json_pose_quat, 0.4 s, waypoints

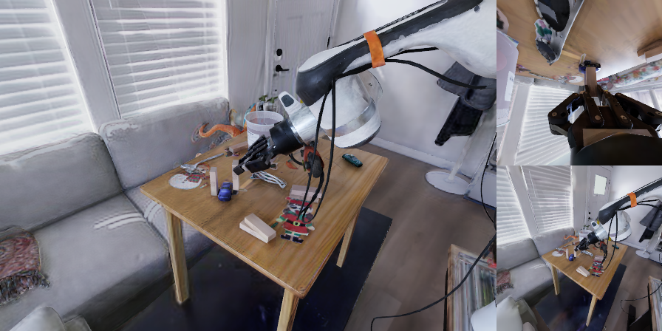R 661 143 86, 67 40 -62, -50 86 1, 24. Camera 339 587 433, 47 -71 -53, -83 -56 1
{"arm": {"position": [0.661, 0.143, 0.086], "rotation": [0.419, -0.232, 0.870, 0.118], "gripper": 0.024}}

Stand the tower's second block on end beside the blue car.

{"arm": {"position": [0.662, 0.142, 0.067], "rotation": [0.420, -0.229, 0.870, 0.118], "gripper": 0.000}}
